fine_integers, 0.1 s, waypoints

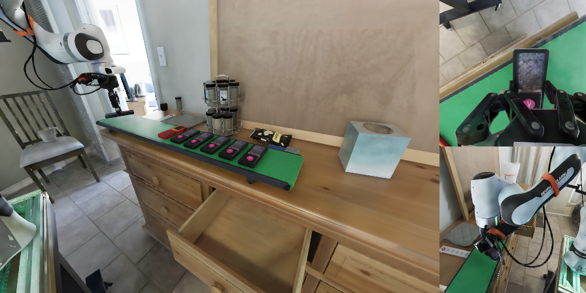R 441 328 107, 0 -2 -100, 28 96 -2, 53. Camera 250 -611 335, 59 66 -47, 73 -68 -4
44105,32757,10672,4487,31011,-352,5286

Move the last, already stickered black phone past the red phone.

44926,26554,10648,7843,30477,78,1287
